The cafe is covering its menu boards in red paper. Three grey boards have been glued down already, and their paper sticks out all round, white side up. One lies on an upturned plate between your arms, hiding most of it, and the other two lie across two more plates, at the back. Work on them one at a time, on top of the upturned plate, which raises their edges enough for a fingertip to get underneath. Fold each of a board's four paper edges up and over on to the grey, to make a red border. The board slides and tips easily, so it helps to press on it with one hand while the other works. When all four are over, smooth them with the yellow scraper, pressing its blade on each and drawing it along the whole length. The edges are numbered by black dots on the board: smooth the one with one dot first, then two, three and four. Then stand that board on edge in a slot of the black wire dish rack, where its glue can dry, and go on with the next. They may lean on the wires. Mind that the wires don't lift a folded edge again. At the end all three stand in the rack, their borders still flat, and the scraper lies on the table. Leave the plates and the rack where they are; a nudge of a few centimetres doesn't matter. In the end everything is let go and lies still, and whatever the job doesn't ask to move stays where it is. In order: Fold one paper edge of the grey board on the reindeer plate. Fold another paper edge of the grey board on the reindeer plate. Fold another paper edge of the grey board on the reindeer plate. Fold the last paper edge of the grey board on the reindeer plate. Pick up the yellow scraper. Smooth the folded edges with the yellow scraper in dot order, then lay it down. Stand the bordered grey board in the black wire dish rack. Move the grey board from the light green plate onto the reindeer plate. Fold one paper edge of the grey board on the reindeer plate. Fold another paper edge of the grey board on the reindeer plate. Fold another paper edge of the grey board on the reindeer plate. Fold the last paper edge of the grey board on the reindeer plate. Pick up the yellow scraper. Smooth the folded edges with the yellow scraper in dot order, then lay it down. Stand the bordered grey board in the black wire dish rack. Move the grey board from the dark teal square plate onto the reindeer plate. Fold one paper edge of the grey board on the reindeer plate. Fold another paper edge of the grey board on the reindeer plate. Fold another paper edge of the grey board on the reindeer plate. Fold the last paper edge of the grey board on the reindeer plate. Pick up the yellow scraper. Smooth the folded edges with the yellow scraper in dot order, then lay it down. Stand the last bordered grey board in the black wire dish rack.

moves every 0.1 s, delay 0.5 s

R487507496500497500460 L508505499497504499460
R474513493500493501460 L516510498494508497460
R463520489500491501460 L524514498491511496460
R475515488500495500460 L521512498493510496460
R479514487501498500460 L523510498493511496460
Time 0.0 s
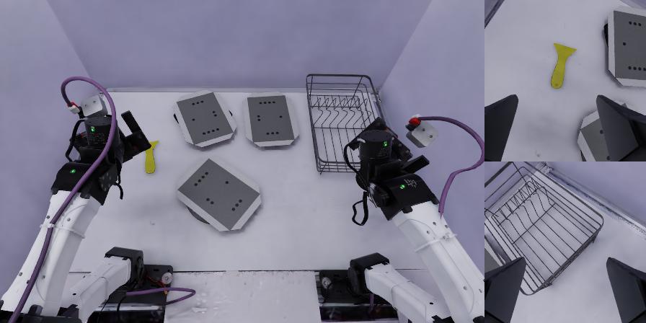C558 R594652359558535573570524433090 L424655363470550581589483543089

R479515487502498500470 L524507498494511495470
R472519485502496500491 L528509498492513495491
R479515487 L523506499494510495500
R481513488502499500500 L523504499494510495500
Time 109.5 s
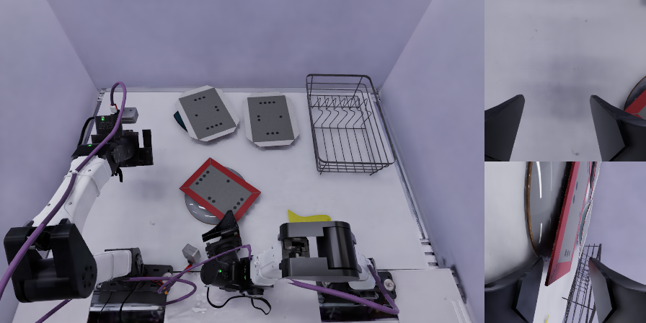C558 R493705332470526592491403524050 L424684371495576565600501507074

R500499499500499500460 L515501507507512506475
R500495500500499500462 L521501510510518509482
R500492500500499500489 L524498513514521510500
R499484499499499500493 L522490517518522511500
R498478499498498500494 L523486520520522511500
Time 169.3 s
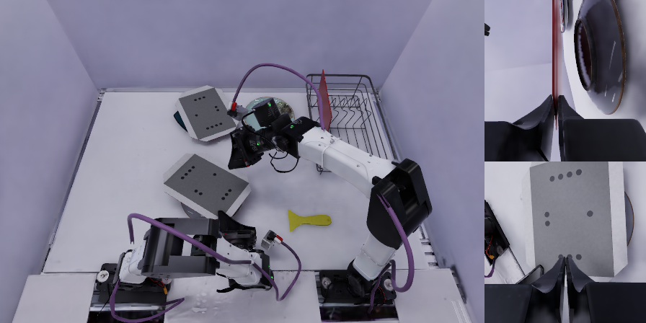C558 R494674359425564514554547570000 L490696332492515598497599484003

L503504499
L503503499
L503503499
L503503499
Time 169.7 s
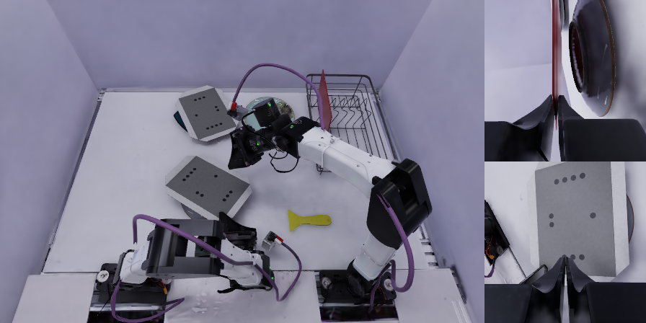C558 R494674359425564514554547570000 L491698332492516598498599484003

L502502499
L502502499
hold
hold
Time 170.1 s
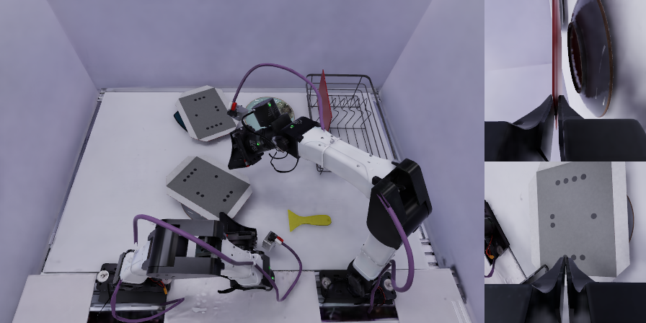C558 R494674359425564514554547570000 L491698332492516598499599484003

hold
hold
hold
hold
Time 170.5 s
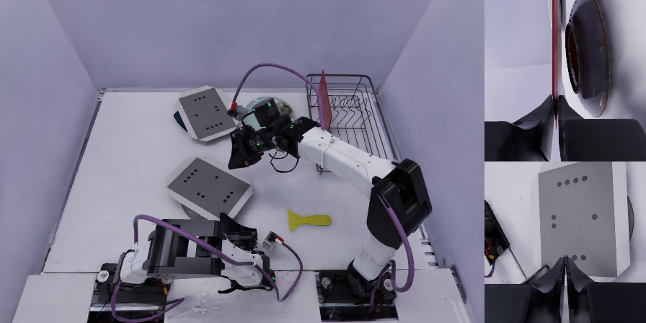C558 R494674359425564514554547570000 L491699332492516598500599484003

hold
L500500500500500500540
L500502500499500500540
L500506501497500500540
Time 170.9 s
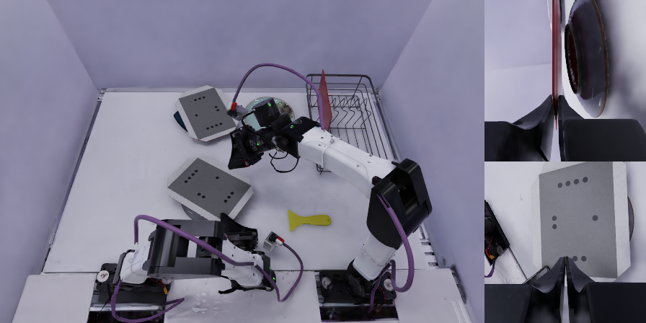C558 R494674359425564514554547570000 L492699331492517598501599483003

L500510501495500499510
L499513501494500498506
L496511501495499497500
L496510501494499496500
L497509501494499495500
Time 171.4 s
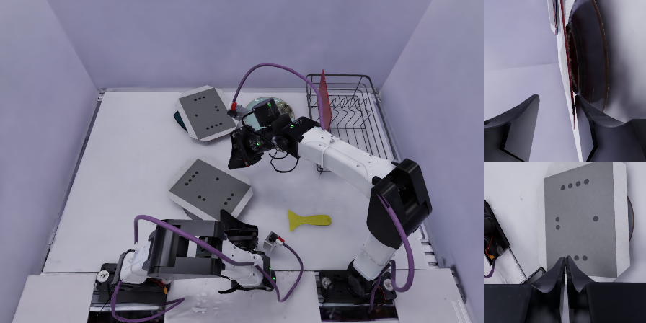C558 R494674359425564514554547570000 L492699332493517598499599483043

L496510501493499495500
L497509501493498495500
L498507501494498494500
L498505501495498494500
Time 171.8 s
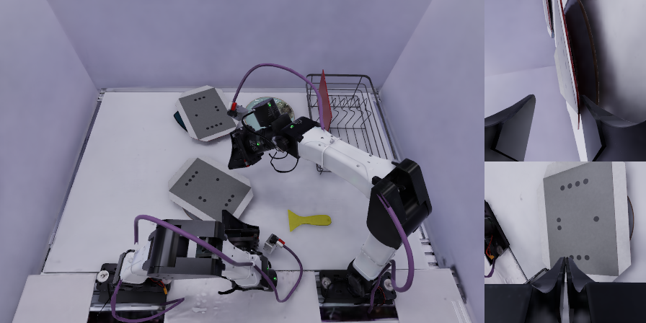C558 R494674359425565514554547570000 L493702332494519598497598481049

L496503502496498495500
L495502502496497495500
L495501502496497495500
L495500502497497495500
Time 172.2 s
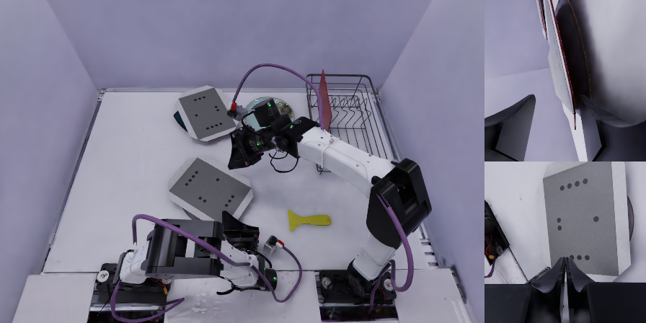C558 R494674360425565514554547570000 L493705331495523597496597477049

L496500502497498495500
L497500501498499497500
hold
hold
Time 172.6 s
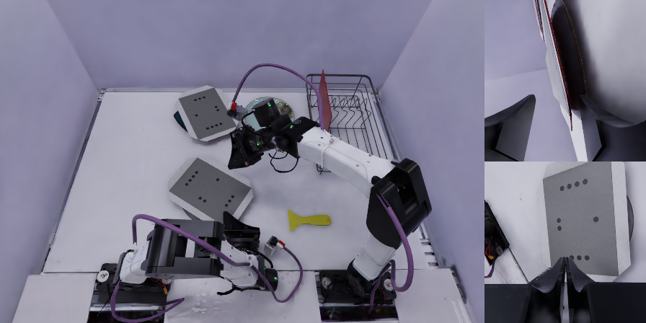C558 R494674360425565514554547570000 L493705331494524597496597476049

hold
hold
hold
L505500491501504501500
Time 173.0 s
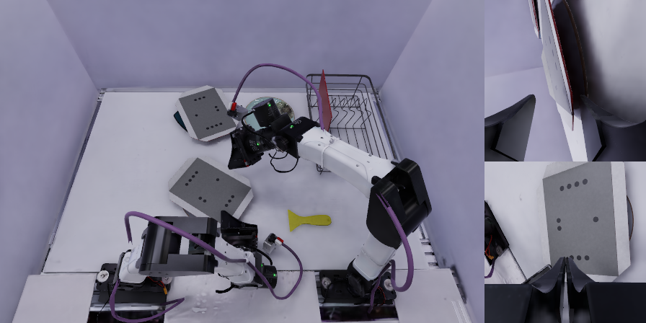C558 R494674360425565514554547570000 L492705332494527596501596473049

L510500482501508501500
L510500483501507500500
L511500480501509501500
L509500482501507501500
L508500483501507501500
L506500487501505501500
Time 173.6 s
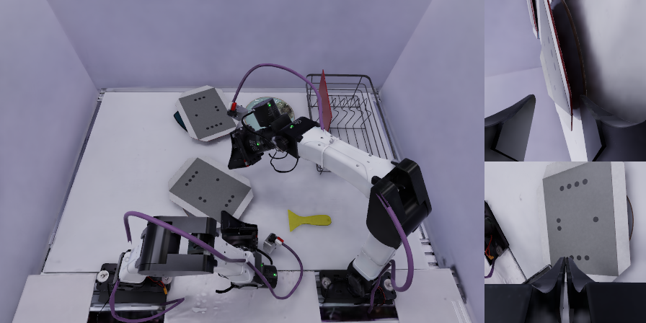C558 R494674360425565514554547570000 L493705331495527596501596473049

L506500487501505500500
L505500489501504500500
L505500489501504500500
L505500488501505500500
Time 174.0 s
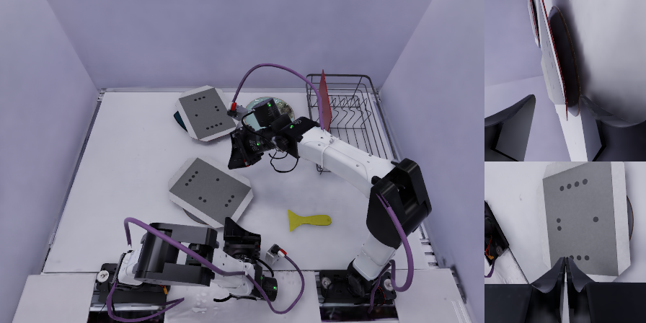C558 R494674360425565514554547570000 L496705326502527596499596473049

L505500488501505500500
L505500488501505500500
L504500491501504500500
L502500494
